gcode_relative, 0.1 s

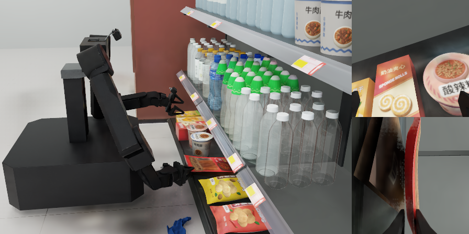R 421 -218 53, 86 50 -7, 7 1 100, 11. L 442 227 217, 93 0 -36, -12 -95 -30, 99. Camera 129 -1758 892, 13 93 -34, 99 -14 0

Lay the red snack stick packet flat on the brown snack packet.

T1 G91 G1 X0.0 Y0.0 Z0.0 A0.0 B0.0 C0.0 S0.0
T2 G91 G1 X0.0 Y0.0 Z0.0 A0.0 B0.0 C0.0 S99.0
